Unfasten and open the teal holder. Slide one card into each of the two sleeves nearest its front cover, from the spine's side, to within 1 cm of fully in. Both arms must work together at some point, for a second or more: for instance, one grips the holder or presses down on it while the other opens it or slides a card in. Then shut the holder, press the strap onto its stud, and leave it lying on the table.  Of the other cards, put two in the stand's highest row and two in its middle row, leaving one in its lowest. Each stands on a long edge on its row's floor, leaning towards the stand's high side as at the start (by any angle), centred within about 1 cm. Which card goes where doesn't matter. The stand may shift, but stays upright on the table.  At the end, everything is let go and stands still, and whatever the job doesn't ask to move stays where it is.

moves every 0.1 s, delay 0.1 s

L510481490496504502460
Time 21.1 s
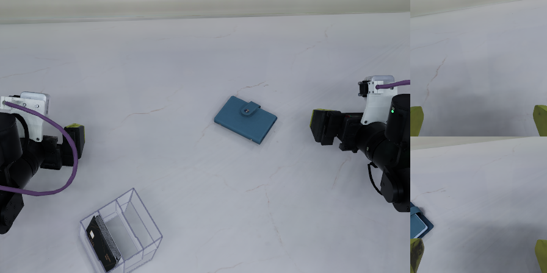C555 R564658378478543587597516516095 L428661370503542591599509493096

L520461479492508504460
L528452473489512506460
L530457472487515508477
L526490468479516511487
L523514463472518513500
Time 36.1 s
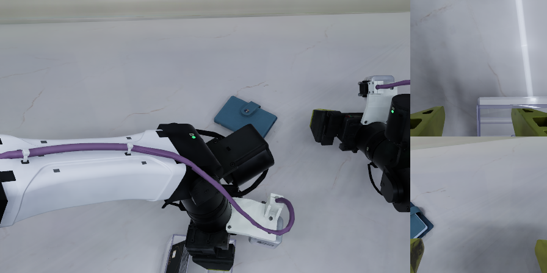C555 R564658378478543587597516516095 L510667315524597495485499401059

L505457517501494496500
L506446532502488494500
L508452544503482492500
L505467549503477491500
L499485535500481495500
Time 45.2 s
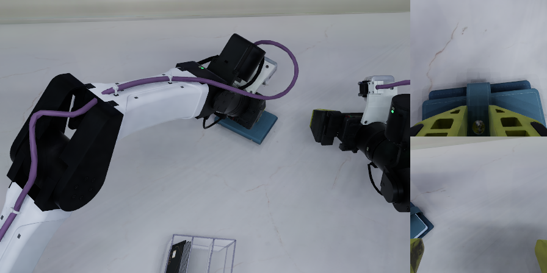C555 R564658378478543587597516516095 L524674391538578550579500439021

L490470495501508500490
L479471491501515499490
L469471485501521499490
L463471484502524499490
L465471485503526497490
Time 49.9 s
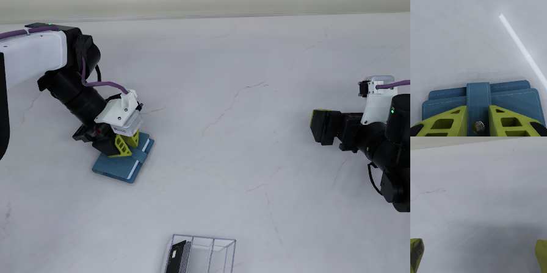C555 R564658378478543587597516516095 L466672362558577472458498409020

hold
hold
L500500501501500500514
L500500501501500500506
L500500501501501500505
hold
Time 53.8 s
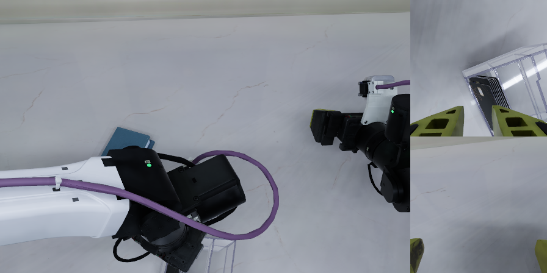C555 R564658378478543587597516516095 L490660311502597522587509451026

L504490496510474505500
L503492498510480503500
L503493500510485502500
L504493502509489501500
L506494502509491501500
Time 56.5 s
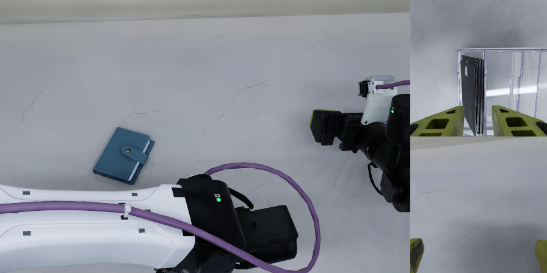C555 R564658378478543587597516516095 L494660305485595529597520485026

L498515499
L499515500
L499515499
L499513499
L499510499
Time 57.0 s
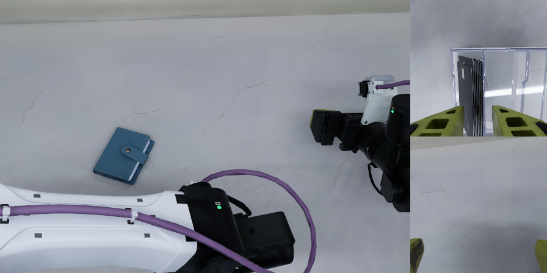C555 R564658378478543587597516516095 L494664305484595529597520485026

L498508499
L498507499
L497507499
L497507499
L497505499
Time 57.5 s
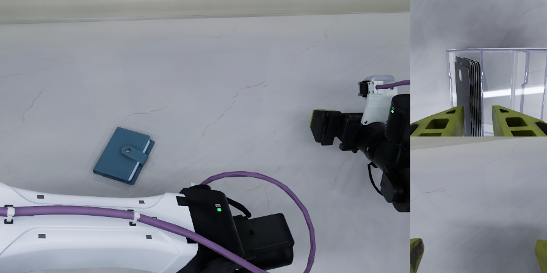C555 R564658378478543587597516516095 L494665305485595529597520485026

L499503500
hold
hold
hold
hold
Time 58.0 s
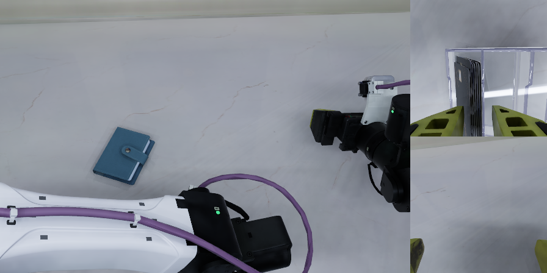C555 R564658378478543587597516516095 L494666305485595529597520485026

hold
L496500499500500500487
L493500500500500500487
L493499500500500499493
L493497501
L490498501
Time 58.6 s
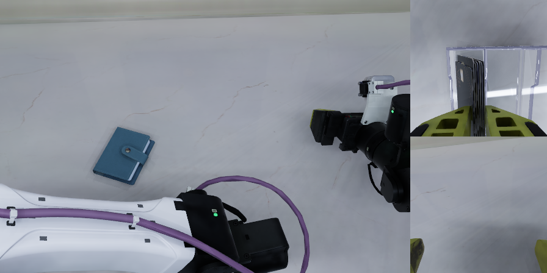C555 R564658378478543587597516516095 L493667305485595529597520485015

L489498501
L489499502
L489501502
L490501502
L490501502
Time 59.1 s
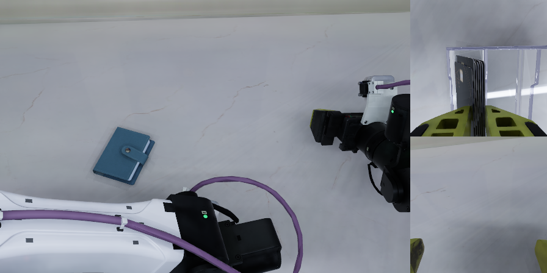C555 R564658378478543587597516516095 L492667305487595530597518484015

L491501501
L491501501
L491501502
L491501501
L491501501
L493501500
L495501499
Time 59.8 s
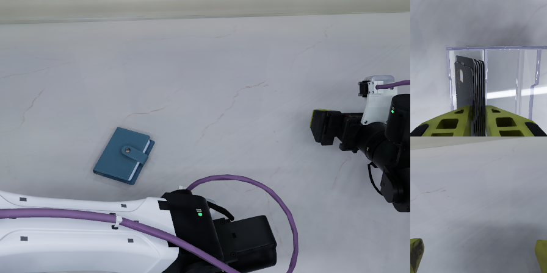C555 R564658378478543587597516516095 L490667305487595530597518485015

L497500499
L497500499
L497500499
L497500499
L497500499
L497500499
L497500499
L497500499
L497500499
L497500499
L497500498499500502495
L498500498499500501495
L498500498499500501495
L500500499499500500508
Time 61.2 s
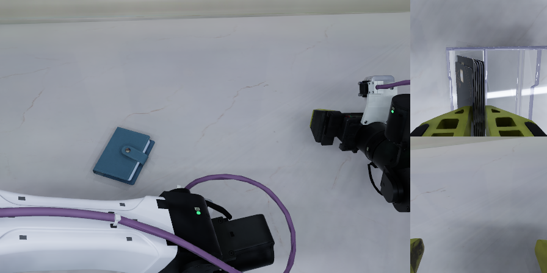C555 R564658378478543587597516516095 L489667305486595529597519485014

hold
hold
hold
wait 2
L500500499500500500514
L501500499500500500512
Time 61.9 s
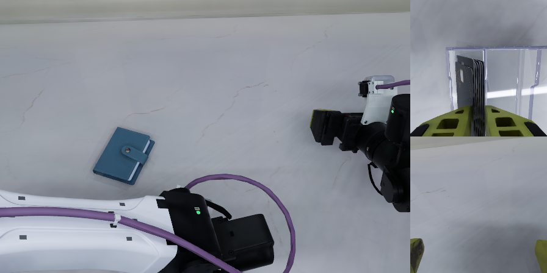C555 R564658378478543587597516516095 L489667305485595529597520485017

L503499500501500499506
L508497503502500497500
L509498503502500497500
L509498503502500497500
L509495504502501497500
L509492504502501497500
L509489504502501497500
L508487504502501498500
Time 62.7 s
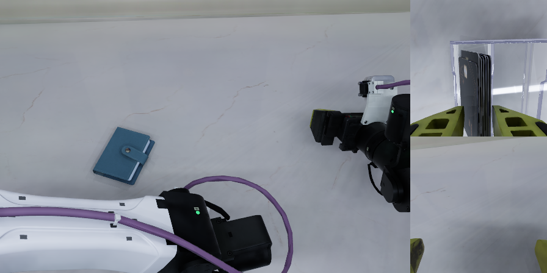C555 R564658378478543587597516516095 L488667304484595527597521485026

L505489503
L503491502
L502494502
L502494502
L503494502
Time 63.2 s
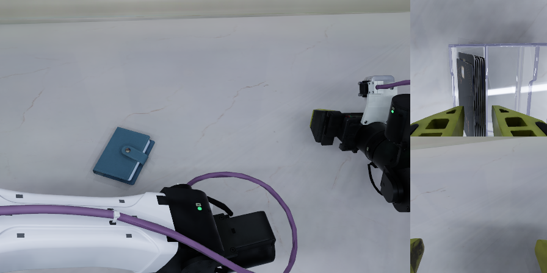C555 R564658378478543587597516516095 L489666305485595527597520485026

L503494502
L502495502
L501497502
L500498502
L500498502
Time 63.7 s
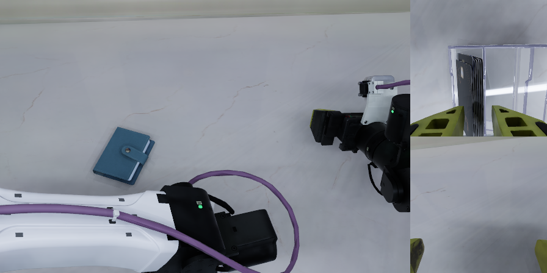C555 R564658378478543587597516516095 L490665305485595527597520484026

L501498502
L501498501
hold
hold
hold
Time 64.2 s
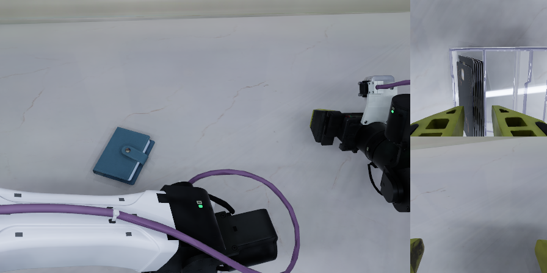C555 R564658378478543587597516516095 L490664306485595529597520484026

L499501500500500499488
L498502500500501499488
L495502501500501499493
L492502501
L492502500
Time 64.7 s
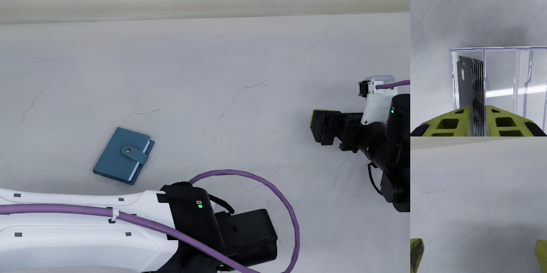C555 R564658378478543587597516516095 L489664305485595529596520483014

L491503501
L491504503
L491505503
L494506503
L496507503
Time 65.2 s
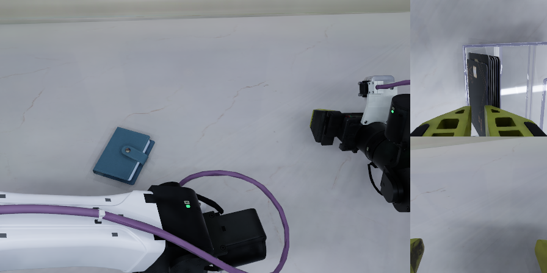C555 R564658378478543587597516516095 L486664305484595528596521482014

L497506503
L498505503
L498505503
L498505502
L498506502
L498505502
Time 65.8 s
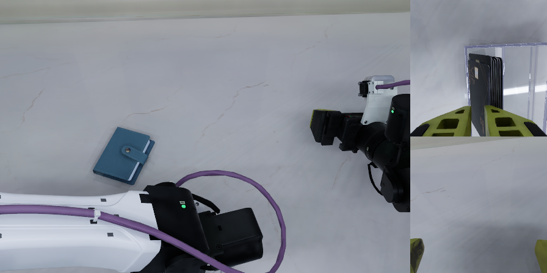C555 R564658378478543587597516516095 L486665306485595529596520482014

L498505502
L499505501
L499505500
L499505500
L499505500
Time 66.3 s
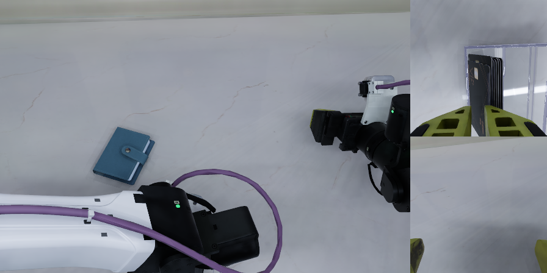C555 R564658378478543587597516516095 L486665306487595529597519483014

L499504500
L499504500
L499504500
L499504500
L499504500
L499504500
L499504500499500501495
L499504500499500501495
L498504500499500502495
L497504499499500502495
L497504498499500503495
L496503497499500503500
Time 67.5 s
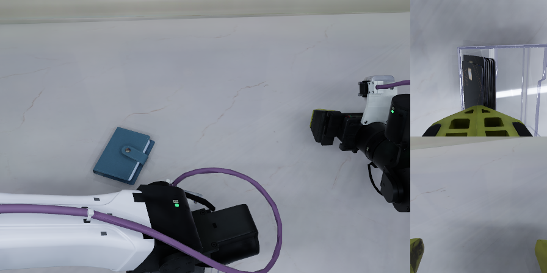C555 R564658378478543587597516516095 L486665307488595530597517483001

L496503497499500503500
L496503497499500503500
L496503497499500503500
L496503498499500503500
L496503497499500503500
L496503497499500503500
L496503497499500503500
L496503498499500503500
L496503497499500503500
L496503497499500503500
L496503498499500503500
L496503497499500503500
L496503497499500503500
L496503497499500503500
L496503497499500503500
L496503497499500503500
L497498498499500503526
L498493498499500503526
L503491498499500501517
L513490497498500498500
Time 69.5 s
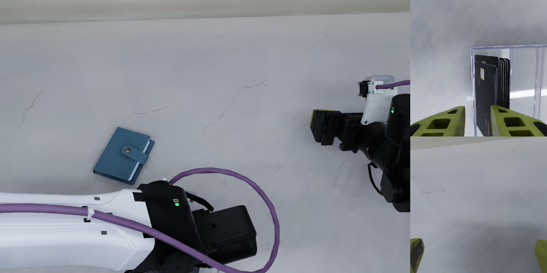C555 R564658378478543587597516516095 L483664307483594531596522483025

L516491497498500497500
L518491497498500496500
L518494496498500495500
L518496496498500494500
L517499496499500493500
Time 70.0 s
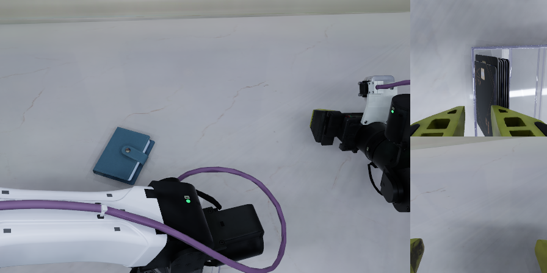C555 R564658378478543587597516516095 L484664307480593530595525483025

L516501496499500493500
L516503497499500493500
L516504497499500493500
L516504497499500493500
L516504497499500493500
L516504497499500493500
L516504497499500493500
L514503497498500494500
L514503497499500494500
L514503497499500494500
L513503497499500495500
L513503497499500495500
L513503497499500495500
L513503497499500494500
L513503497499500495500
L513503497499500495500
L513503497499500494500
L513503497499500495500
L506501499499499495500
L499499501499499495500
L499495501499499495500
L500490500499500495500
L502485500498500496500
L503481499499500496500
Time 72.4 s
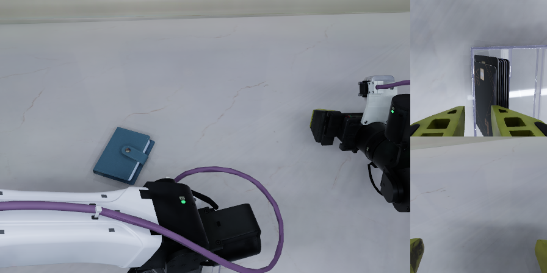C555 R564658378478543587597516516095 L484664307482594530596523483025

L507479498499500496500
L511477498499500496500
L511478498499500496500
L509482498
L506487496
